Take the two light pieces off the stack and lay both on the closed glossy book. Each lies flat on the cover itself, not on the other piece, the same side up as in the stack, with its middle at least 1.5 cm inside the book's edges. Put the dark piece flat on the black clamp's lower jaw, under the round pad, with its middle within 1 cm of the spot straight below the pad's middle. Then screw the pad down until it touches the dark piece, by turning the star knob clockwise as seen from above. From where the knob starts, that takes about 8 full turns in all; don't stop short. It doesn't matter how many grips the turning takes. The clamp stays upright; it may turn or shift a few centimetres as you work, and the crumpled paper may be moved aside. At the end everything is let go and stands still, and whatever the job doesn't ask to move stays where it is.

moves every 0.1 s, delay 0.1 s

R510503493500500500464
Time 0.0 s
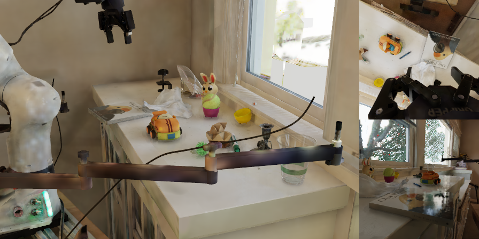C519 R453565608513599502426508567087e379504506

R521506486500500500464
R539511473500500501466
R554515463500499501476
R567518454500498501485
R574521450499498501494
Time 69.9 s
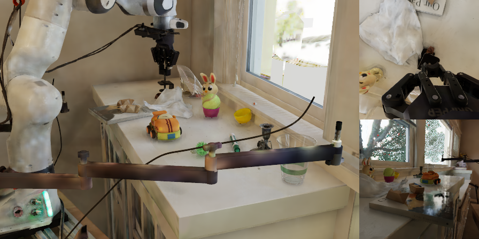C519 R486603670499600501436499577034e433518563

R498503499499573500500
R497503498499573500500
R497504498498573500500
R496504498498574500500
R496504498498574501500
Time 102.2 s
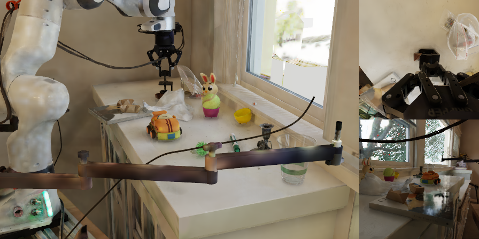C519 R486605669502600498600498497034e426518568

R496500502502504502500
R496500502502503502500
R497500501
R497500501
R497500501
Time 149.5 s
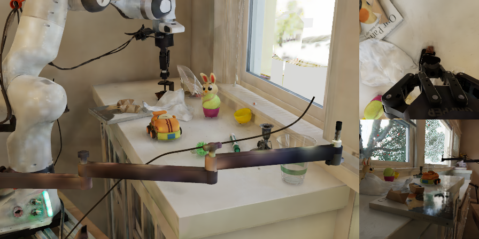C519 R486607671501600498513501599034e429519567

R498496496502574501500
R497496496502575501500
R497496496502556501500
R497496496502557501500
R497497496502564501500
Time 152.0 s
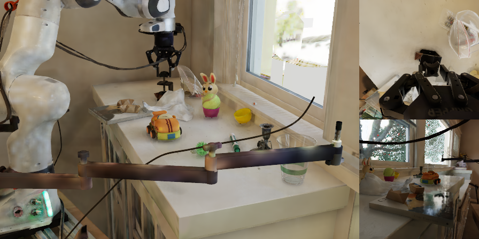C519 R485605669500600500600500491049e424518568

R501502501500491500522
R501502501500483500514
R501502501500461500505
R501502501500442500500
R502501501500429499500
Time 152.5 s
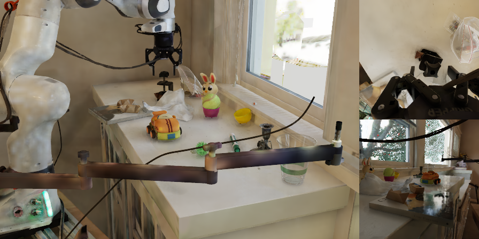C519 R484606670499600500599501513075e424518568

R504501499500422499500
R505501498500422499500
R505500497499442499500
R506499497499440499500
R506499497499434498500
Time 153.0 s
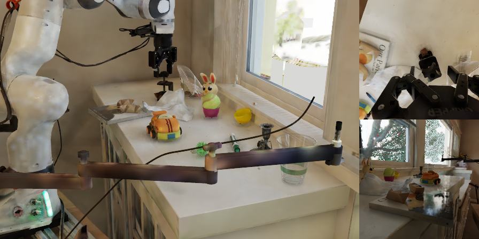C519 R484606670499600501555500584075e426518567

R505499497500424498500
R506499497500420498500
R506499496500421499500
R507499496499440498500
R507499495499439498500
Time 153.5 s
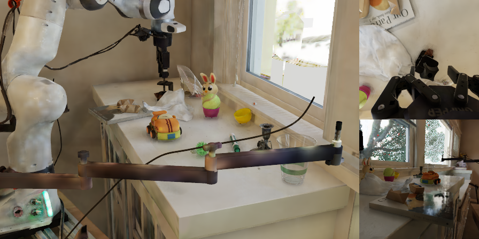C519 R483606671499600501469499595075e428518566

R506499496499433498500
R506500496499425498500
R507500495499420498500
R508501495499421498500
R509501495499441499500
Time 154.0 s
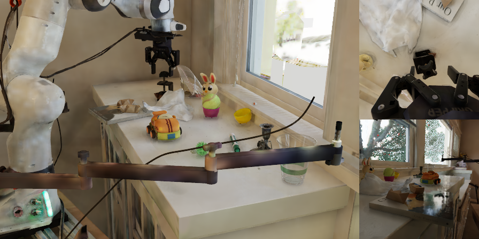C519 R483606671499600501408499538075e430518564

R509501496499440499500
R509501497499434498500
R509501497499425498500
R509502498499421498500
R510502498499419499500
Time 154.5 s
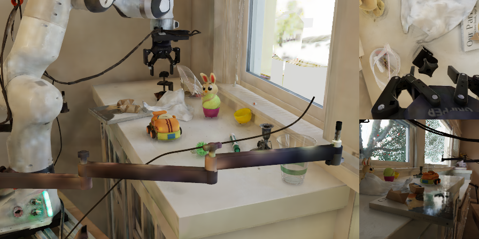C519 R483605670499600501406499465075e432517563

R511502498499421499500
R511502498499441499500
R511501498499441499500
R511501498499459499500
R510501498499473500500
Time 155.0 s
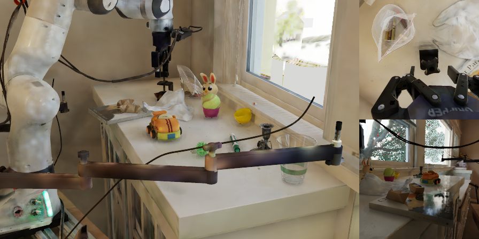C519 R483606670499600501468500405075e434518562

R511501497499487500500
R511500497499493500500
R511500497499496499500
R511500498499497499500
R509500498
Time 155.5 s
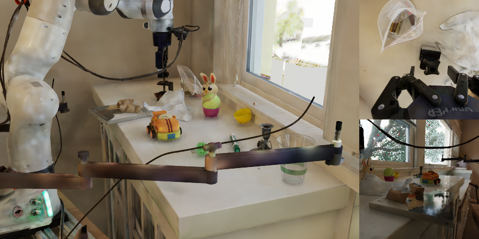C519 R484606670500600501489501401075e435518561

R506500500
R503499501
R501498502
R500498501
hold
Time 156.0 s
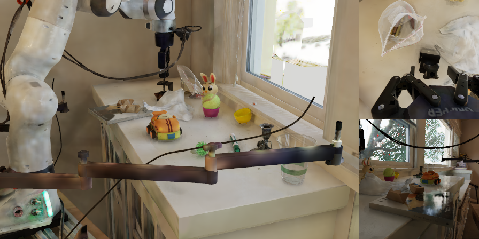C519 R486606669500600500491500400075e437519561

hold
hold
hold
hold
R499501500500500500460
R499501500500500500460
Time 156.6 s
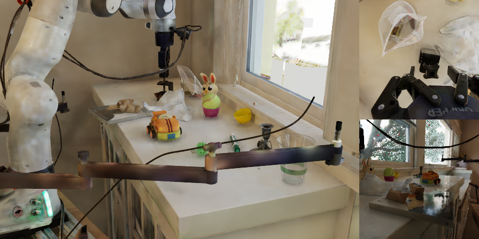C519 R486606669500600500491500400074e437519561

R499500500500500500460
R499500500500500500469
R499500500500500500479
R499500500500501500488
R499500500500509500500
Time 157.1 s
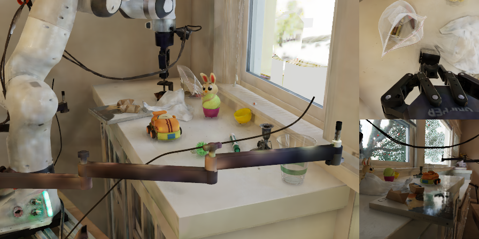C519 R486606669500600500491500400037e437519561

R499500500500517500500
R500500500500539500500
R500500500500558500500
R500500500500572500500
R499500499500578501500
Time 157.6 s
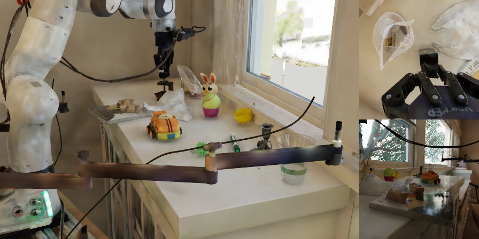C519 R486606670500600500454500411034e436519562

R499500498500581501500
R499498498501580500500
R499496498501560500500
R499495498501560500500
R499495498501566500500
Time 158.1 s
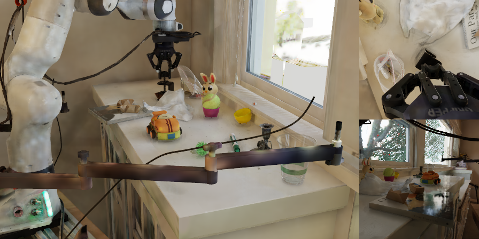C519 R485607670500600499402500481034e434519564

R499495498501575500500
R499495497501580500500
R499495497501579500500
R499495497501559500500
R499495497501560500500
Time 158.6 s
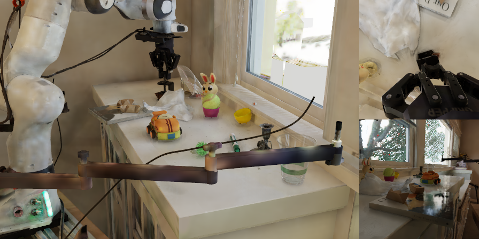C519 R485607670500600499419500559034e432519565

R499495497501567500500
R499495497501576500500
R499495497501578500500
R499495497501559500500
R499495497501560500500
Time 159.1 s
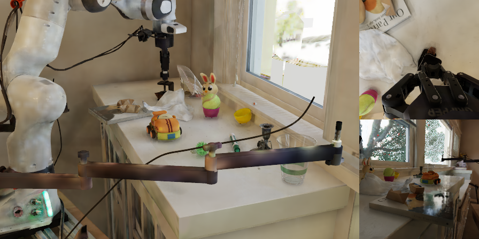C519 R485607670500600499497501600034e429519567

R499495497502566500500
R498495497502575500500
R498495498502577500500
R498495498502558500500
R498495498502559500500
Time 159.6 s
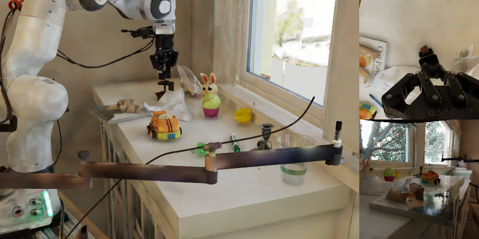C519 R485607670500600498572501570034e427519568

R498495498502566500500
R498495498502576500500
R498496498502556500500
R498496498502535500500
R498497498502518501500
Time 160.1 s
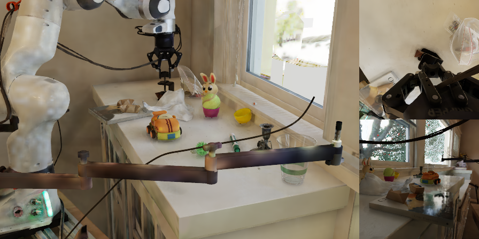C519 R486607670501600498600499504034e425519569

R498497498502510501500
R498497498502507501500
R498497498502505501500
R498498498502503501500
R498498498
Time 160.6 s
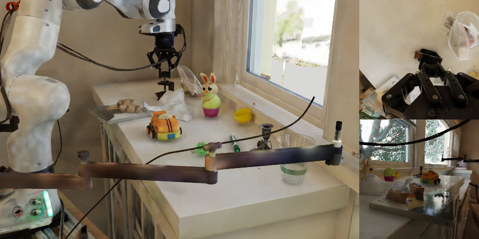C519 R486606670500600498600499492034e425519569

R498499498
R498499499
R498499500
hold
hold
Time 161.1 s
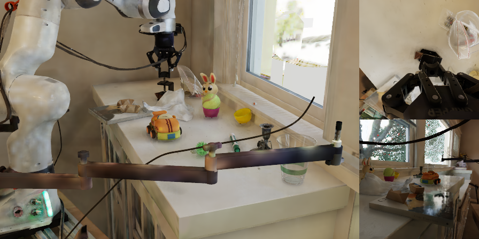C519 R485606670500600500600500491034e424518568

hold
hold
hold
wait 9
R500502501500500500540
R500502501500500500540
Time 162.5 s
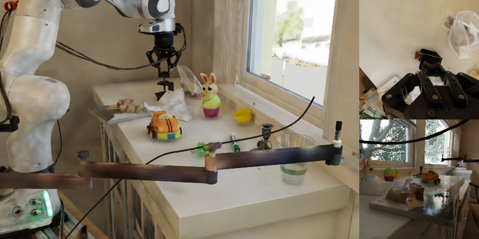C519 R485606670500600500600500491034e424518568

R501502501500500500540
R501502501500500500531
R502502501500492500523
R502501501500484500514
R502501501500461500505
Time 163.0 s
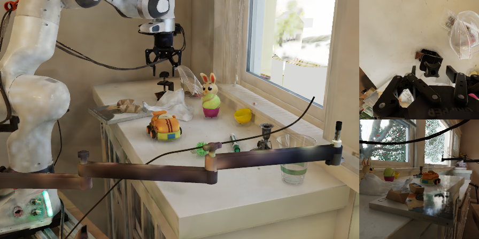C519 R485606670500600500600500494073e424518568

R502500500500442500500
R503500500500429500500
R505499498500422499500
R506499497500422499500
R506498497500441499500
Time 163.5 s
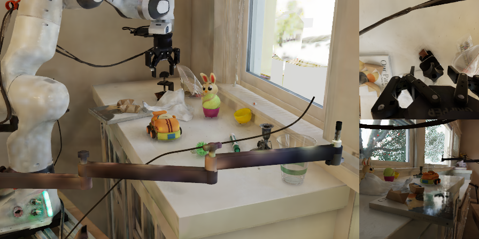C519 R484607671499600500578501563075e426518567

R506498496500440498500
R506497497500434498500
R505497496499425498500
R506497496499421498500
R506497495499422498500
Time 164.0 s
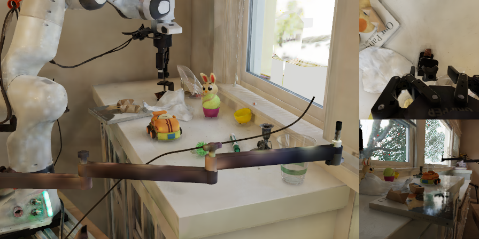C519 R484607671499600501504499600075e428518566

R507497495499442499500
R507498495499441499500
R507498495499434498500
R507498495499425498500
R507499495499421498500
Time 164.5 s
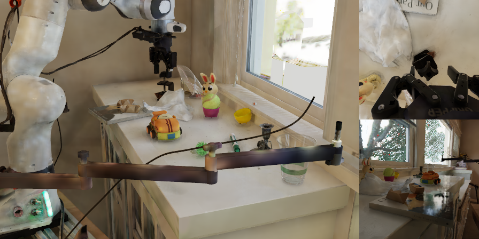C519 R483607671499600501435498576075e430518565

R507499495499422498500
R507500495499442498500
R508500495499441498500
R508500495499434498500
R508499495499425498500
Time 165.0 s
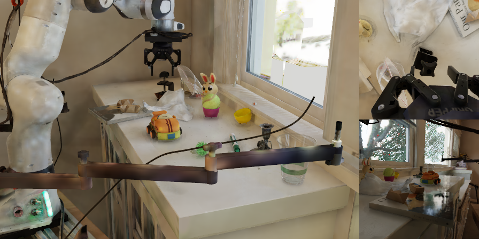C519 R483606671498600501400499491075e432518564

R508499495499421498500
R508499495499419498500
R508499495499420498500
R508499495499441498500
R509498494499440498500
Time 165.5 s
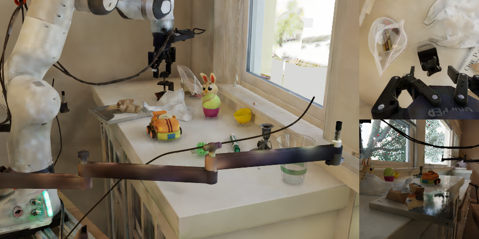C519 R483607671499600501449500414075e434519563

R509498494498458498500
R508498494498473499500
R508498494498487499500
R508498494498493499500
R508498494498496499500
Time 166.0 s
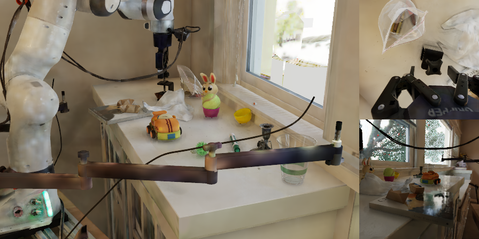C519 R483607671499600501488501401075e436519562

R508498494498497499500
R507498495
R505498497
R503498499
R501498501
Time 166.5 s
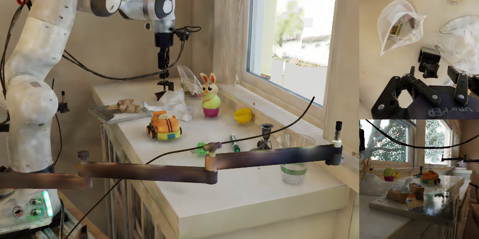C519 R485607669500600500491500400075e436519561

R500499502
hold
hold
hold
hold
